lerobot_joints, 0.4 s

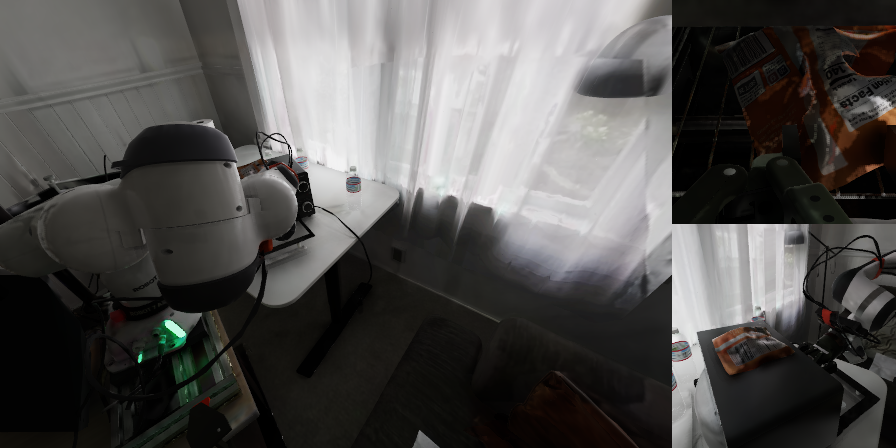R joints 105 -68 -110 -155 54 171 27, 363 257 121, 11 93 -34, 99 -12 -2, 46. Camera 154 -578 657, 42 66 -62, 81 -58 -7
{"j1.pos": 105.0, "j2.pos": -68.0, "j3.pos": -109.9, "j4.pos": -155.0, "j5.pos": 53.9, "j6.pos": 171.1, "j7.pos": 26.6, "grip.pos": 53}

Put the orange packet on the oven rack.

{"j1.pos": 107.2, "j2.pos": -73.8, "j3.pos": -108.9, "j4.pos": -153.6, "j5.pos": 55.2, "j6.pos": 177.5, "j7.pos": 24.2, "grip.pos": 53}
